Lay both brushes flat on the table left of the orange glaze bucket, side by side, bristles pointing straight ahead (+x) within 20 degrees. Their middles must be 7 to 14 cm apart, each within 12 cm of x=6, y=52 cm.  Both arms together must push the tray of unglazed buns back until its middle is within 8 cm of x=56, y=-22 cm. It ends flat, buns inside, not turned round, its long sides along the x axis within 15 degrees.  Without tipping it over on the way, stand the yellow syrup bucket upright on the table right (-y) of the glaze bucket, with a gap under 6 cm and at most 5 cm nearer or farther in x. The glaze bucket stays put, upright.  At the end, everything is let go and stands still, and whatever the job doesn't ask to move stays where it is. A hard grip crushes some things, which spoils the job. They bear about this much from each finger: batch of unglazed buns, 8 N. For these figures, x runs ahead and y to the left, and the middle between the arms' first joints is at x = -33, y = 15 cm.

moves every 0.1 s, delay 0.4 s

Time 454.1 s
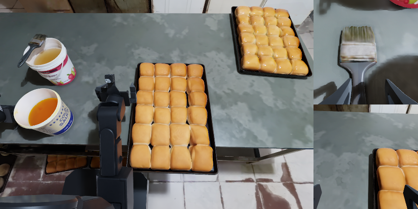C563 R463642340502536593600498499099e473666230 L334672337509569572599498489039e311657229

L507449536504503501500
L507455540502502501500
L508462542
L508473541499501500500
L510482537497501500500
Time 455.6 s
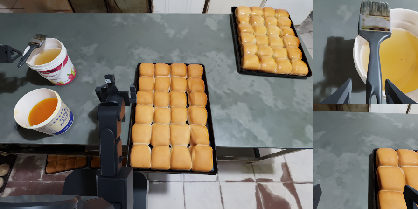C563 R463642340502536593600498499099e473666230 L347636379513571569598499482039e315640283

L493499510498498501500
L494500509497498501500
L498498509
L498497509499499500500e495487510
L499498507e494487508
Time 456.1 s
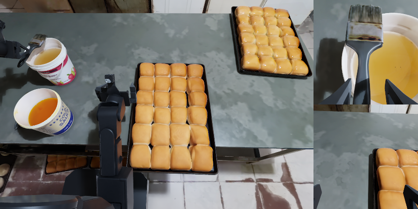C563 R463642340502536593600498499099e473666230 L352637384512575565598499482039e317636288

L496497505
L489496503
L489497502
L491497502
L491497502
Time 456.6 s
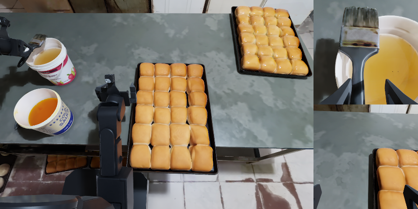C563 R463642340502536593600498499099e473666230 L354638387513576563598499482039e317633291

L492497502
L496498501
hold
hold
hold
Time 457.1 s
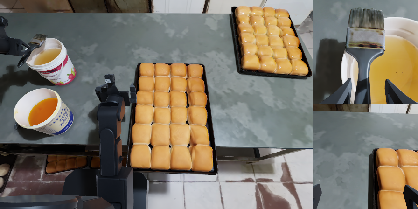C563 R463642340502536593600498499099e473666230 L352637387511576564599499483039e316632291

L501507504499502500500
L503512506499503500500
L503515506499503501500
L505514504499503501500
L505512503
L505510502499502500500
L505509501e497498500
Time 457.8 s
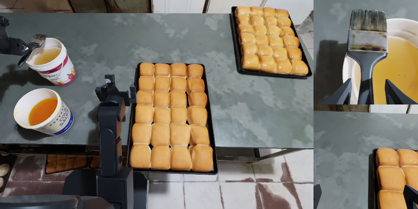C563 R463642340502536593600498499099e473666230 L352640389513576563598499481039e316632292

L505510501500503499500e496498500
L502509501
L498507501
L500505500
L501504499
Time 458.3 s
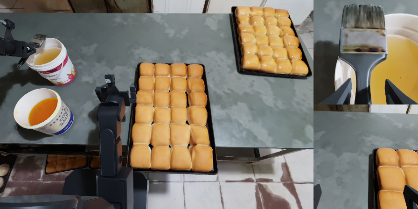C563 R463642340502536593600498499099e473666230 L354644390516576563597499477039e316632292

L502503499
L502503499
L502503499
L501502499
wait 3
L497500501500501501461
L494500502500501500461
L493501501500499500474
L492502500499498500480
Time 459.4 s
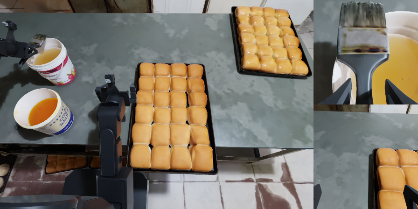C563 R463642340502536593600498499099e473666230 L354645391516576563597499476032e315631292

L491484497499499500480
L489465494500499500480
L481467484501497500490
L478473478504497499490
L476485471504498499490
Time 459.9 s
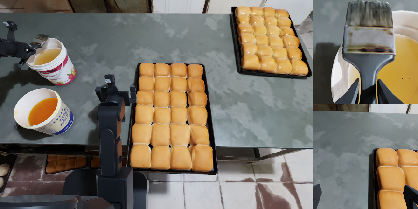C563 R463642340502536593600498499099e473666230 L353645390516578560597500475021e313631291

L483498476e477501479
L484501476501499499490e476499479
L481498474501499501490
L478495470502498500490
L484499476
